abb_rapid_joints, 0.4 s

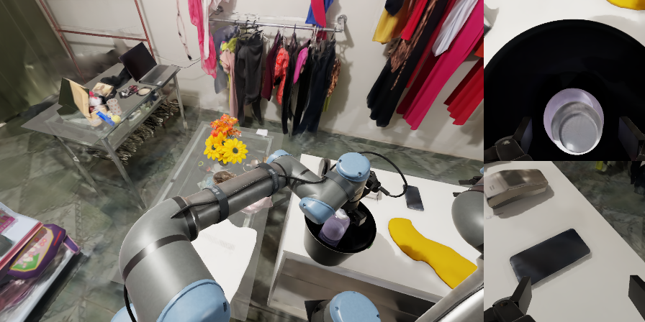R joints -149 -145 -46 -91 136 -107, 452 -958 198, 54 49 -68, 66 -75 0, 88. L joints -145 -111 -82 -60 88 6, 290 -359 320, 14 -27 -95, -89 -46 0, 79. Camera -119 9 1035, 68 -3 -73, -5 -100 0
T_ROB_R: MoveAbsJ [-149.3,-144.8,-46.4,-90.8,135.9,-107.1], vmax, fine, tool0;
T_ROB_R: g_MoveTo 87.6;
T_ROB_L: MoveAbsJ [-145.1,-111.2,-81.6,-59.5,88.1,6.2], vmax, fine, tool0;
T_ROB_L: g_MoveTo 79.5;

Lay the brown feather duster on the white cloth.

T_ROB_L: MoveAbsJ [-144.8,-109.4,-79.5,-63.5,88.0,6.5], vmax, fine, tool0;
T_ROB_L: g_MoveTo 79.2;
